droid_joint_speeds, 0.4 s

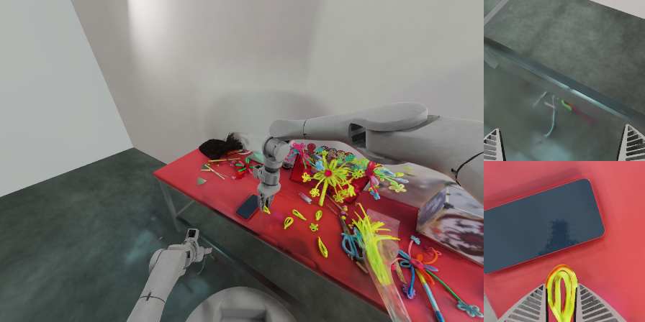R joints 44 -17 -116 -66 130 -67 -24, 528 -87 57, 2 0 -100, 58 -82 1, 28. L joints 67 0 -1 -102 0 55 1, 438 245 -195, 50 3 -87, 2 -100 -2, 119. Base. Camera 46 28 646, 83 1 -55, 3 -100 3

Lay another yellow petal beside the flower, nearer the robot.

[0.25, 0.08, -0.37, -0.50, -1.97, 0.29, 1.94, 0.79, 0.00, 0.00, 0.00, 0.00, 0.00, 0.00, 0.00, 0.01, 0.000, 0.000, 0.000]
